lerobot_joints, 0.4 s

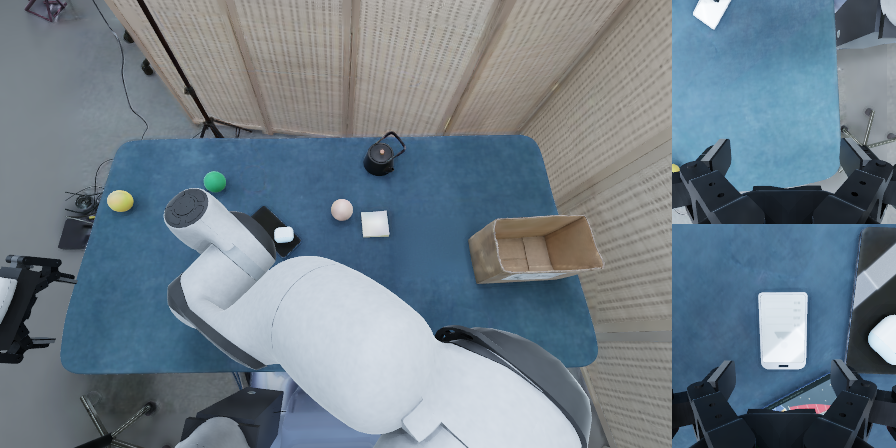R joints 34 34 17 -103 -13 135 -42, 422 250 95, -1 0 -100, 82 -57 -1, 75. L joints 14 -45 22 -152 15 110 69, 262 458 328, 3 0 -100, -100 -1 -3, 85. Camera 263 8 833, 36 4 -93, 11 -99 0
{"right_j1.pos": 33.8, "right_j2.pos": 33.9, "right_j3.pos": 17.4, "right_j4.pos": -102.9, "right_j5.pos": -13.0, "right_j6.pos": 134.7, "right_j7.pos": -42.3, "right_grip.pos": 88, "left_j1.pos": 13.7, "left_j2.pos": -45.1, "left_j3.pos": 21.7, "left_j4.pos": -151.6, "left_j5.pos": 15.1, "left_j6.pos": 109.8, "left_j7.pos": 69.3, "left_grip.pos": 100}

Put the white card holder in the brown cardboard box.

{"right_j1.pos": 35.3, "right_j2.pos": 38.4, "right_j3.pos": 16.1, "right_j4.pos": -99.9, "right_j5.pos": -14.7, "right_j6.pos": 136.2, "right_j7.pos": -41.5, "right_grip.pos": 88, "left_j1.pos": 14.2, "left_j2.pos": -43.5, "left_j3.pos": 23.1, "left_j4.pos": -150.3, "left_j5.pos": 16.3, "left_j6.pos": 108.7, "left_j7.pos": 71.3, "left_grip.pos": 100}
